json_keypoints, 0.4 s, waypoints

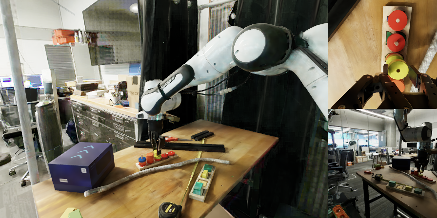R 697 -33 63, 0 0 -100, -97 23 0, 35. Camera 93 461 471, 71 -65 -25, -68 -73 -5
{"arm": {"points": [696.8, -32.3, 182.8, 723.6, -39.3, 62.8, 669.7, -26.4, 62.8]}}

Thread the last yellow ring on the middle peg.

{"arm": {"points": [697.7, -33.4, 177.4, 707.0, -35.7, 57.4, 687.5, -31.1, 57.4]}}
